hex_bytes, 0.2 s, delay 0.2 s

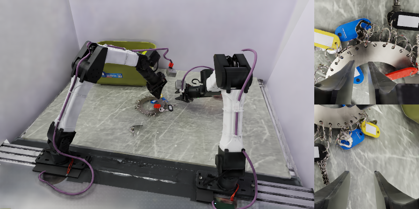R 99 653 890, -87 35 35, 3 -66 75, 28. L 7 655 895, 56 82 13, 24 -1 -97, 16. Camera 705, 0 62 78, 100 0 0

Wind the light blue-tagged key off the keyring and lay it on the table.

80A7FC80880C80F801AF78088018097ED7F980AD35
